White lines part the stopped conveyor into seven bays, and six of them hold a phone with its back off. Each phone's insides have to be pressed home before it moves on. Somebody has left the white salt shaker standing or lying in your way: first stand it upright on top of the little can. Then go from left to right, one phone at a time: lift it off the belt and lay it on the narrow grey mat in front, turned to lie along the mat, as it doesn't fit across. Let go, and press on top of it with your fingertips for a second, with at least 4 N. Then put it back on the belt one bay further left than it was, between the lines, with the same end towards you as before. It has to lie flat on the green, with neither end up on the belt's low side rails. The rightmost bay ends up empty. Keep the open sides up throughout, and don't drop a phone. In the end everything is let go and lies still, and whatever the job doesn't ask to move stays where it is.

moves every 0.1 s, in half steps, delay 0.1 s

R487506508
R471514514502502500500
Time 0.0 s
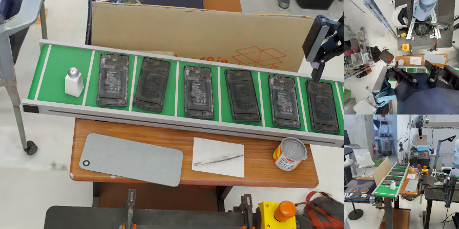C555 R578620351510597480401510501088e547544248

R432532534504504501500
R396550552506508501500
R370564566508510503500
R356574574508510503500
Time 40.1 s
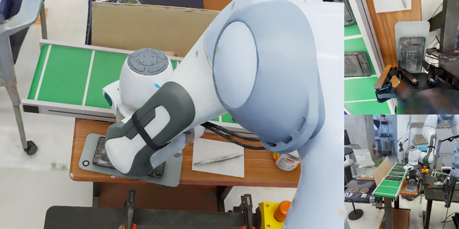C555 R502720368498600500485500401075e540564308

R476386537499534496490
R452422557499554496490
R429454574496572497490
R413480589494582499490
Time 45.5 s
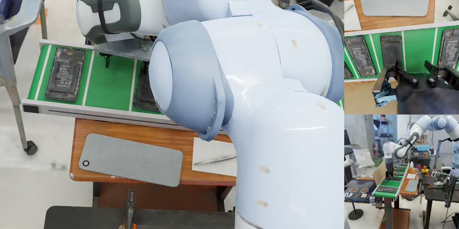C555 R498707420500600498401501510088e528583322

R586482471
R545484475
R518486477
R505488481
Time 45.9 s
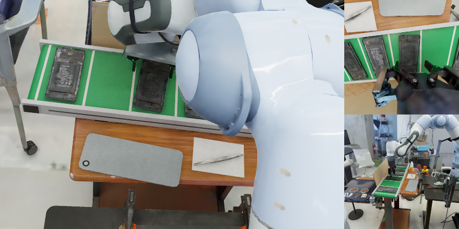C555 R512707418500600498401500512088e534579321

R503488482
R503488484
R502488486
R505490485
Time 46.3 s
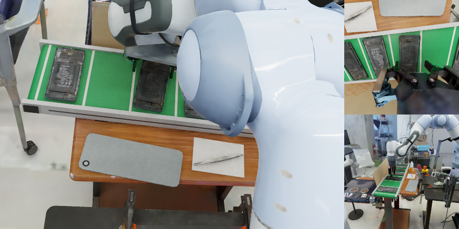C555 R512706418500600499401500512088e534578320

R505494483
R504500486
R503504492
R502506498
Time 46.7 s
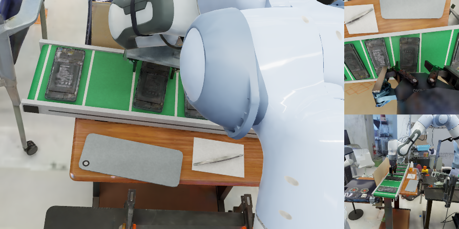C555 R512705416500600500401500511088e535575318

R502504502
R501504504
R501502506
R501502506
R501502506
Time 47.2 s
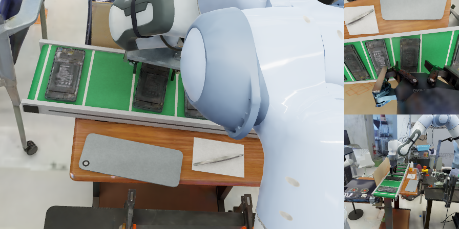C555 R512705415500600500401500512088e535575318

R499502506
R499502506
R497502506
R497502506
R497502504
R497504504
R498504502
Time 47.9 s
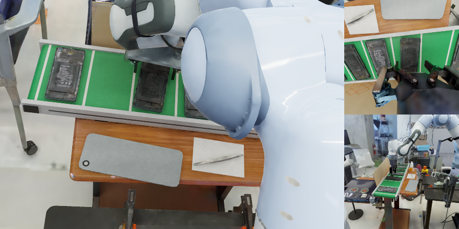C555 R512705416500600500401500512088e535575318

R498504502
R498504502
hold
hold
hold
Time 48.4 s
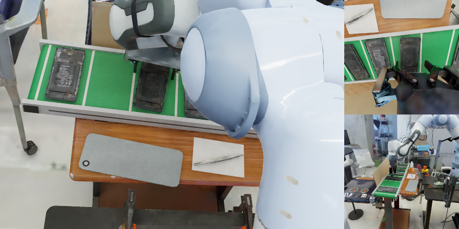C555 R512705416500600500401500512088e535576319

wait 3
R503512496
R505524495500502500500
R505536495
R504544499
R504542501
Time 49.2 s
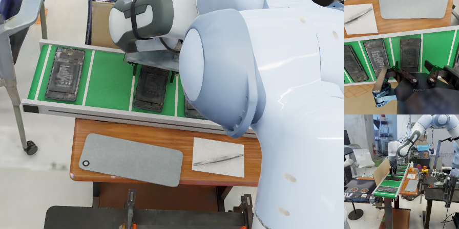C555 R512708415499600499401500512088e535577319

R504538503
R505528505
R505520507
R507512509
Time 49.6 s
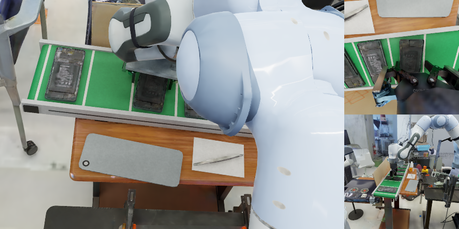C555 R512714414499600499401499512088e534579321

R507506509
R507502509
R507502507
R505502507
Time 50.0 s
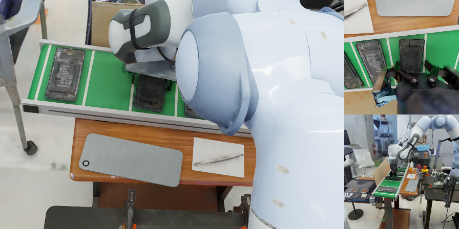C555 R512714415499600499401499512088e534580322

R505502505
R504502503
hold
hold
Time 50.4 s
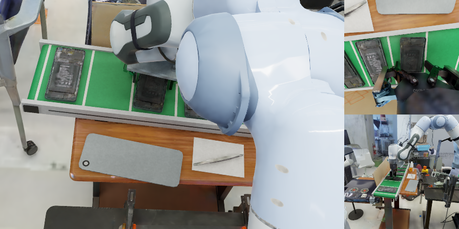C555 R513715416499600500401499512088e534580322

hold
hold
R498500498500500498474
R498498498500500498474
R498498498500500498477
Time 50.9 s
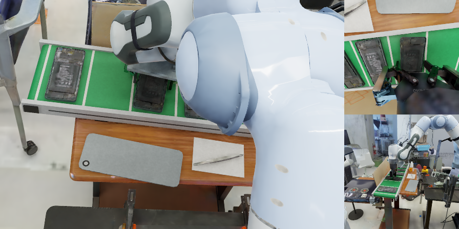C555 R513715416499600500401499512080e534580322

R500498498500500498487
R500498498500500498488
R500498498500500498488
R500482498
R500466498
R500446488500490500490
R498426475500480500490
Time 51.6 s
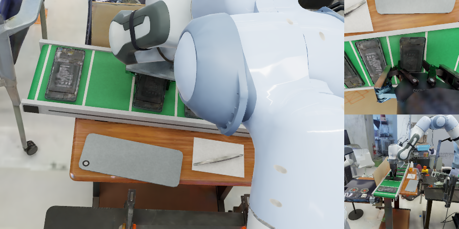C555 R512714416499600500401499512075e534580321

R494432446498456500490
R493446416496436499490
R491462389494420499490
R493474379496412499490
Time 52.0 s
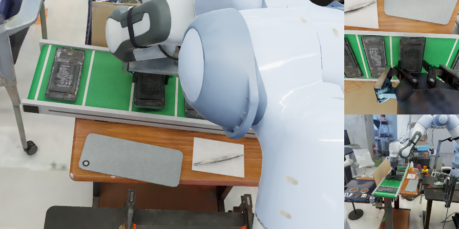C555 R510708412500600501400500493075e535575318

R493476379498408500490
R495476380500406502490
R495474382500404502490
R496472384502404502490
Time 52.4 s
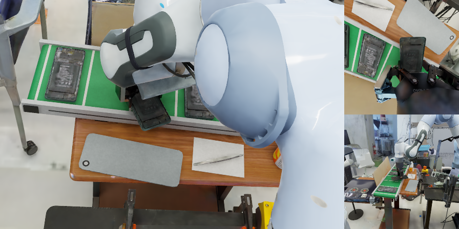C555 R507709397500600499413500450075e537568312

R496472386502404500490
R496472388502404500490
R495484390502406500490
R497494394504406501490
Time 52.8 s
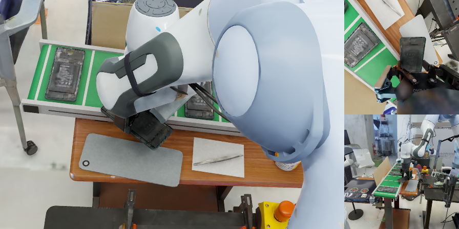C555 R504709382500600498445498417075e539563306

R502522411504422501490
R506546428504436501490
R507552455502458500490
R508554477502474500490
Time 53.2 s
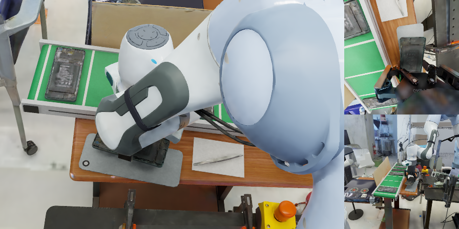C555 R503713369500600499478499402075e540561304

R507546495502486502490
R503538505502490502490
R501528508502494500490
R498518512502494500490
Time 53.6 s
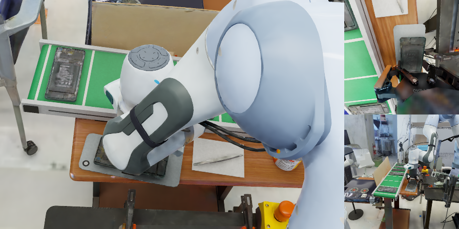C555 R504721366500600499485499401075e540564308

R496512512
R496508510
R498504510
R500500510
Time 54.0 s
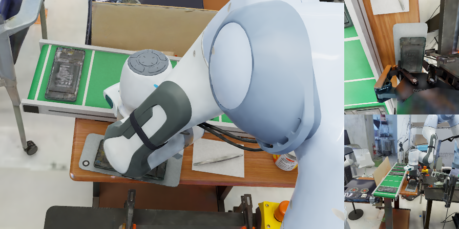C555 R504724366500600498486498401075e539566310

R500498510
R500496510
R498496510
R498496510
R499496508
R499498506
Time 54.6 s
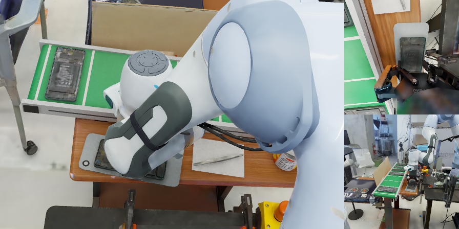C555 R504724366500600499486499401075e539566310

hold
hold
hold
hold
R500500500500500500514
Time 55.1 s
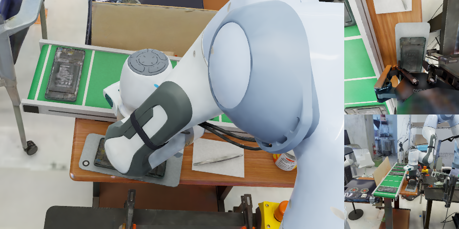C555 R504723367500600500487500401075e539566310

R500500500500500500513
R500496498500500500513
R503494496500500500506
R503476494
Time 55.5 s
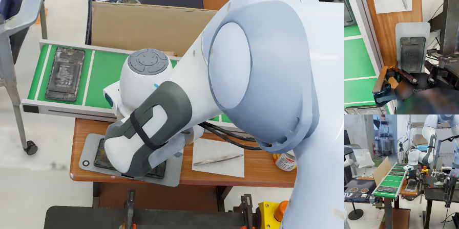C555 R504723367500600500487500401088e539566310

R503456492
R503458492
R506466489
R511480483
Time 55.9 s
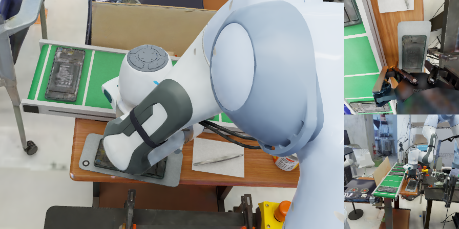C555 R503721369499600502487502401088e539565309

R511492480494500497500
R511494480494500499500
R511494480494500499500
R511494482494500499500
R511494482494500499500
R511494482494500499500
